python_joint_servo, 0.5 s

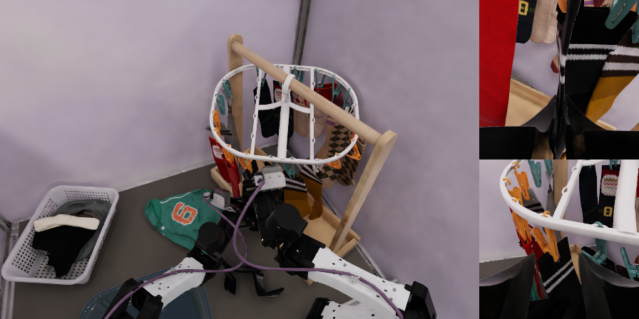R joints 34 55 49 24 44 -14, 335 -241 393, 96 -20 19, -21 -98 1, 46. L joints -57 131 92 57 -1 -23, 358 -252 257, 55 -78 30, -82 -42 39, 4. Camera -121 -16 1013, 62 -24 -74, -38 -93 -1
right.servo_j([0.587, 0.958, 0.855, 0.415, 0.765, -0.236])
right.gripper.move(0.046)
left.servo_j([-0.998, 2.279, 1.598, 0.991, -0.025, -0.404])
left.gripper.move(0.004)

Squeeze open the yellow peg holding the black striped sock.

right.servo_j([0.429, 1.075, 0.855, 0.468, 0.481, -0.130])
right.gripper.move(0.047)
left.servo_j([-0.998, 2.279, 1.598, 0.992, -0.025, -0.404])
left.gripper.move(0.000)
